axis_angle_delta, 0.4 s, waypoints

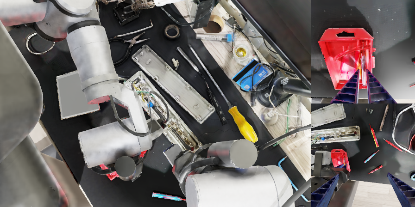R 248 -210 194, 1 18 -98, 0 -98 -18, 103. L 161 -77 18, -1 0 -100, 5 -100 0, 17. Camera 176 -200 951, 14 21 -97, 82 -57 0

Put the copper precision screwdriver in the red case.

right position: 0.0 0.0 0.0; rotation: 0.85 0.38 -0.37 0.1
left position: 0.1 0.0 0.9; rotation: -0.31 0.15 0.94 0.1; gripper: 1.4
